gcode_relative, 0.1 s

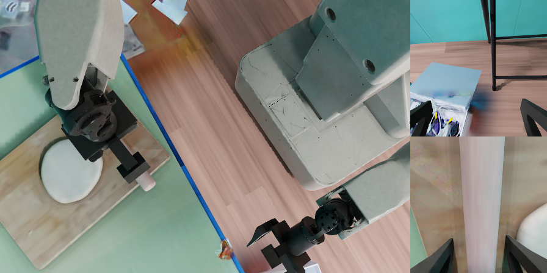R 598 -83 31, 1 0 -100, 99 12 1, 52. L 471 280 -231, 78 6 -62, -2 -99 -13, 89. Base. Camera 537 137 763, -11 -17 -98, -85 53 0

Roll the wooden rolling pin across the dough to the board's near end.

T1 G91 G1 X-0.4 Y0.4 Z4.1 A0.0 B0.0 C0.0 S52.4
